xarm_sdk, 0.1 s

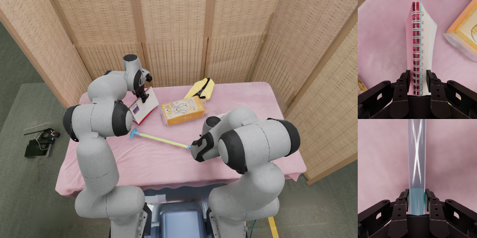R 337 -163 41, 0 0 -100, -96 29 0, 25. L 634 228 151, 0 0 -100, -56 -83 0, 27. Camera -168 -22 1184, 54 2 -84, 1 -100 -1
right.set_servo_cartesian([336.9, -162.6, 40.6, 179.9, 0.1, -106.9])
right.set_gripper_position(253)
left.set_servo_cartesian([634.1, 228.0, 151.4, 179.9, 0.2, -33.7])
left.set_gripper_position(269)

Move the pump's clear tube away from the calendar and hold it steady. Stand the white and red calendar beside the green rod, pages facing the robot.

right.set_servo_cartesian([334.7, -163.5, 69.8, 180.0, -0.1, -106.8])
right.set_gripper_position(3)
left.set_servo_cartesian([633.0, 229.0, 182.9, 179.7, 0.3, -33.6])
left.set_gripper_position(4)
